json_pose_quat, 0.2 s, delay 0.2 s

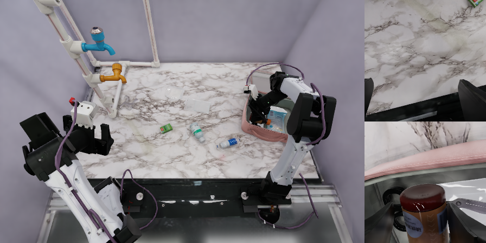R 367 -318 49, 5 48 -88, 82 -52 -24, 56. L 161 326 263, 74 -20 -64, -26 -97 1, 89. Camera -110 44 852, 49 -1 -87, -1 -100 0
{"right": {"position": [0.367, -0.318, 0.049], "rotation": [0.208, -0.861, -0.444, -0.137], "gripper": 0.056}, "left": {"position": [0.161, 0.326, 0.263], "rotation": [0.057, 0.899, -0.117, 0.418], "gripper": 0.089}}

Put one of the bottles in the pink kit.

{"right": {"position": [0.363, -0.318, 0.051], "rotation": [0.209, -0.863, -0.441, -0.130]}, "left": {"position": [0.161, 0.326, 0.264], "rotation": [0.058, 0.899, -0.117, 0.419]}}
